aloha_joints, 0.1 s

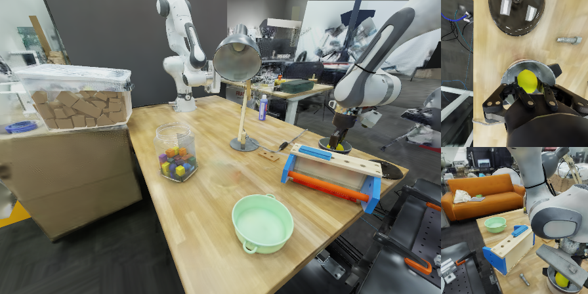R joints -19 27 -4 -136 10 162 -37, 449 -210 36, -1 0 -100, -8 100 0, 50. Camera 226 590 437, 69 -53 -49, -61 -79 -2
[-0.331, 0.475, -0.078, -2.367, 0.170, 2.831, -0.654, 0.57]

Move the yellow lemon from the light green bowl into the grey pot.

[-0.336, 0.500, -0.070, -2.346, 0.172, 2.836, -0.655, 0.12]
